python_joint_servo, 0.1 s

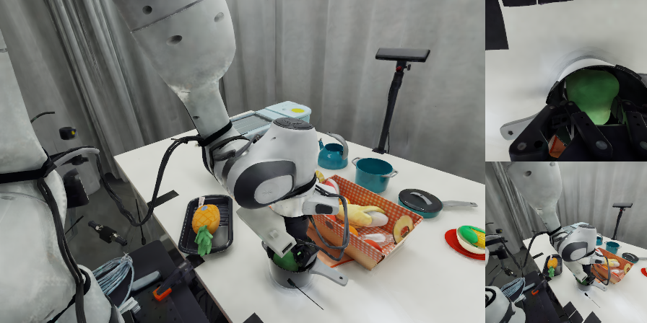R joints -10 8 2 -154 0 163 -6, 405 -61 54, -1 0 -100, 4 100 0, 47. Camera 111 -339 557, 48 72 -50, 80 -59 -9
arm.servo_j([-0.176, 0.144, 0.027, -2.686, 0.008, 2.844, -0.110])
arm.gripper.move(0.047)

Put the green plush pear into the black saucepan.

arm.servo_j([-0.169, 0.139, 0.026, -2.689, 0.007, 2.843, -0.102])
arm.gripper.move(0.007)
